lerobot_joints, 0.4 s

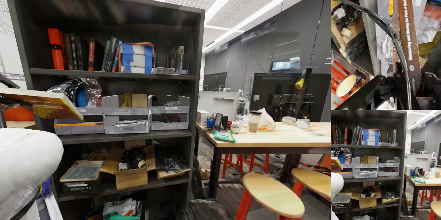R joints 41 -98 58 -161 9 110 127, 263 -100 244, 3 -88 -47, 36 -42 83, 22. Camera -356 -54 291, 53 -82 -20, -84 -54 0
{"j1.pos": 41.4, "j2.pos": -97.6, "j3.pos": 57.6, "j4.pos": -161.2, "j5.pos": 8.8, "j6.pos": 109.9, "j7.pos": 127.3, "grip.pos": 25}

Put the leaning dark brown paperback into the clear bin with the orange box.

{"j1.pos": 41.7, "j2.pos": -97.7, "j3.pos": 58.2, "j4.pos": -161.1, "j5.pos": 7.5, "j6.pos": 112.6, "j7.pos": 128.6, "grip.pos": 0}
